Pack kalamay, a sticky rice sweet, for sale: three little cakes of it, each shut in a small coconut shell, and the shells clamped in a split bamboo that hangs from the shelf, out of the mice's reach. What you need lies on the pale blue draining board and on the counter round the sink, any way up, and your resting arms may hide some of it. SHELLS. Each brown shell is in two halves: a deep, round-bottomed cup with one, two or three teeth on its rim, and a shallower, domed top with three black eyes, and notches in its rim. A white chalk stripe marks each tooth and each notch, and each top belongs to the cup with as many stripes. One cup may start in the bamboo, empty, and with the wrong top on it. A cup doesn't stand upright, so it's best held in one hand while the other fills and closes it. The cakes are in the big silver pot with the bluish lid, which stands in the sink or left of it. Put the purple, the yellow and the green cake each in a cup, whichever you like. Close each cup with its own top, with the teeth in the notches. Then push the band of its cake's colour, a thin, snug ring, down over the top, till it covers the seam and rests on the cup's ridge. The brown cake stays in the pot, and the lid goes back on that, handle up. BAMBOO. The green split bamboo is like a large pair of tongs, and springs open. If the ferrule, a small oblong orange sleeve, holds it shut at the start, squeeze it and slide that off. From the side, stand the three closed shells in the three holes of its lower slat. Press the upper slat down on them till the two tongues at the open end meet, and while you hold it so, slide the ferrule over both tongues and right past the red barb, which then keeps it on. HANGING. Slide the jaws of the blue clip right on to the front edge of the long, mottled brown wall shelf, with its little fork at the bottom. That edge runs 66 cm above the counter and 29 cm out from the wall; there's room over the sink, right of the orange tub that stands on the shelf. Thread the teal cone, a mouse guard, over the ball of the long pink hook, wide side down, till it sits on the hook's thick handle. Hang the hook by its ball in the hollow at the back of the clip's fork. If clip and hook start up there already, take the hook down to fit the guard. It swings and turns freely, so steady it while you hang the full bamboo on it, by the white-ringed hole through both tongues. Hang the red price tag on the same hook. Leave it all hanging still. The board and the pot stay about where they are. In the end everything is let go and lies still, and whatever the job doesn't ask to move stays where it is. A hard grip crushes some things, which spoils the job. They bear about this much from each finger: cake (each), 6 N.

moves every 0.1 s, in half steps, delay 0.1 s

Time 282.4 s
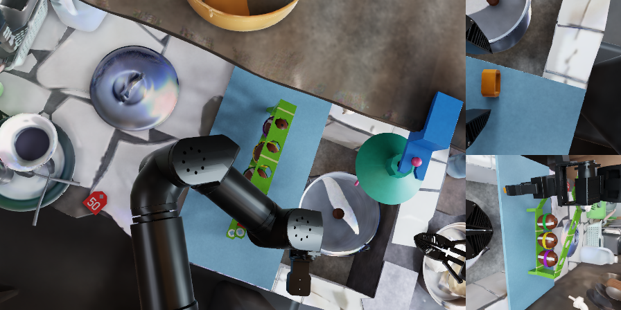C579 R632731237424550541546496589000e664718128 L567782233500600491400501510064e496683270

L495516503499502502490
L498516499
L498520499
L499520498
L499518498
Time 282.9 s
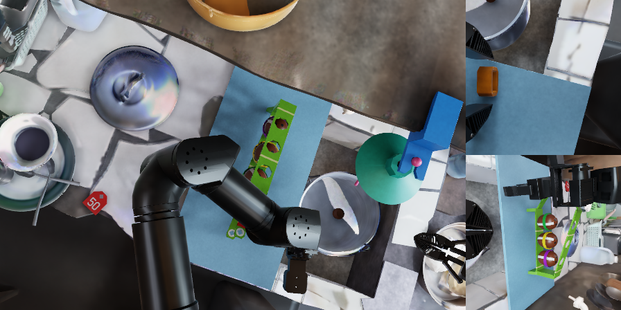C579 R632731237424550541546496589000e664718128 L566787233499600491401500510054e497685270

L501516498
L499518498
L499512498
L499506498500500500460
L502502501500500500460
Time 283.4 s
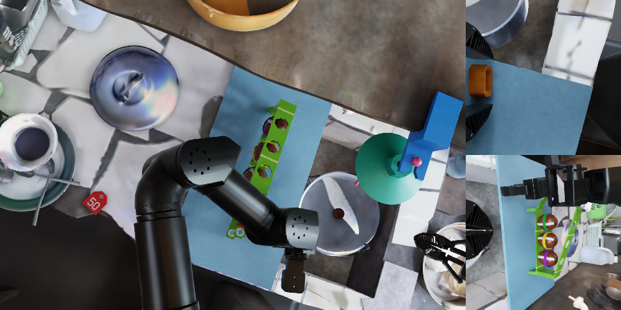C579 R632731237424550541546496589000e664718128 L566789233499600491401500510046e498686270

L500502500500500500460
L500502500500500500464
L501500498500500500464
L501500498500500500464
L500490500
L500476500
